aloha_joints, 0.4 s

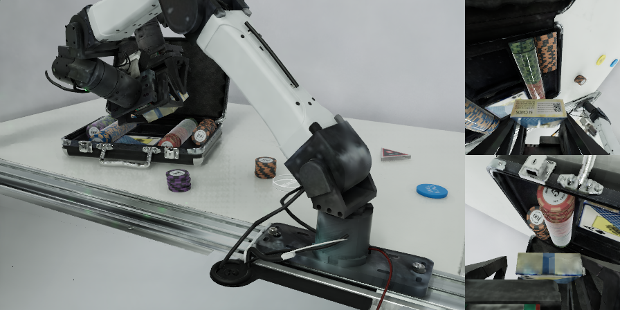R joints 78 140 116 -62 60 54, 243 40 102, 86 -15 -50, -10 89 -44, 80. L joints -39 119 101 -59 25 -47, 304 66 121, -12 -44 -89, 11 -90 43, 64. Camera -497 -514 318, 84 44 -32, 47 -88 1
[-0.678, 2.082, 1.758, -1.037, 0.444, -0.821, 0.68, 1.361, 2.447, 2.025, -1.079, 1.055, 0.949, 0.84]

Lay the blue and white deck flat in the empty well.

[-0.688, 2.156, 1.900, -1.165, 0.373, -0.640, 0.65, 1.435, 2.393, 1.935, -1.125, 1.035, 1.064, 0.84]
